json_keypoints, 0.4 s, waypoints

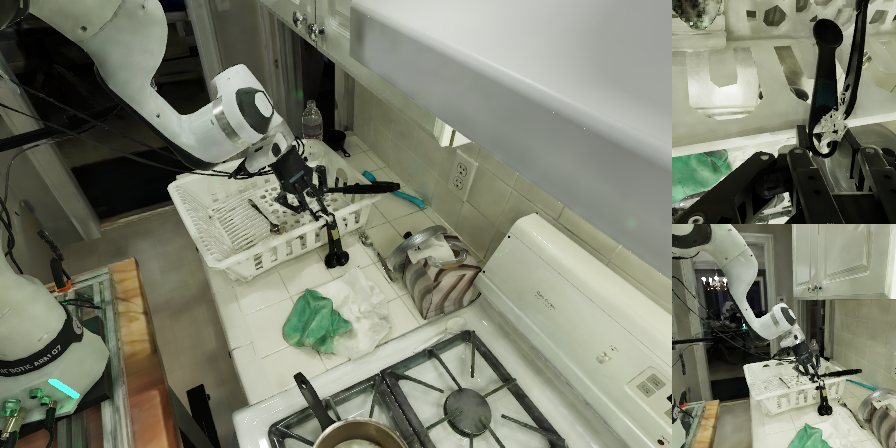R 556 61 134, 33 -41 -85, 94 20 27, 23. Camera 291 -523 712, 34 64 -69, 88 -47 0
{"arm": {"points": [516.0, 111.0, 235.6, 535.6, 57.2, 127.9, 576.4, 65.8, 139.8]}}

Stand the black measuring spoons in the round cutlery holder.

{"arm": {"points": [511.8, 106.8, 384.2, 547.0, 53.7, 282.0, 565.4, 59.4, 287.3]}}
